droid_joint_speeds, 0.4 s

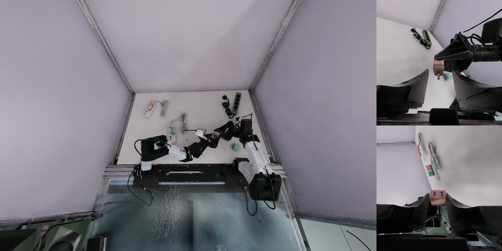R joints -3 49 29 -25 -43 53, 217 -182 163, 56 66 -51, -28 -42 -86, 41. L joints -78 110 46 66 -39 -28, 189 -153 166, 77 -63 4, -57 -65 50, 59. Camera -190 -9 958, 50 3 -86, 0 -100 -4

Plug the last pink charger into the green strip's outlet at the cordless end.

[0.00, 0.00, 0.00, 0.00, 0.00, 0.00, 0.67, 0.00, 0.00, 0.00, 0.00, 0.00, 0.00, 0.33]
